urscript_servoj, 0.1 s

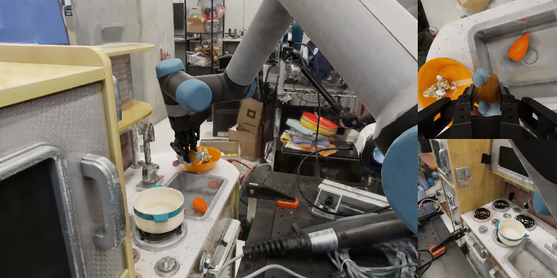R joints -219 -37 85 -145 -104 149, 609 -398 93, -8 -26 -96, 15 95 -27, 30. Camera 224 410 483, 35 -87 -36, -93 -37 0
servoj([-3.8211, -0.6433, 1.4899, -2.5243, -1.8212, 2.6078])
rq_move(164)

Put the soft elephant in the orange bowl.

servoj([-3.8465, -0.5223, 1.2893, -2.5213, -1.9647, 2.5678])
rq_move(255)
